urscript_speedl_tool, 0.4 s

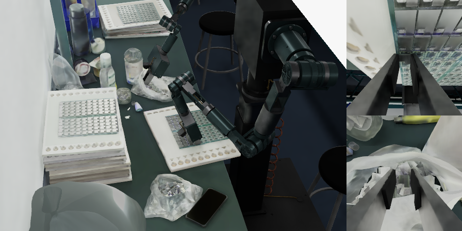R -124 1263 1888, -50 86 -12, -20 2 98, 22. L 93 1270 1477, 32 94 11, -29 -1 96, 16. Camera 1306, 0 61 79, 100 0 0

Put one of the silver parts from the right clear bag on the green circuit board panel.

speedl(in_tool([0.006, 0.004, -0.008, 0.04, -0.01, -0.01]), a=5) # right
rq_move(184) # right
speedl(in_tool([0.000, 0.000, 0.000, 0.00, 0.00, 0.00]), a=5) # left
rq_move(220) # left
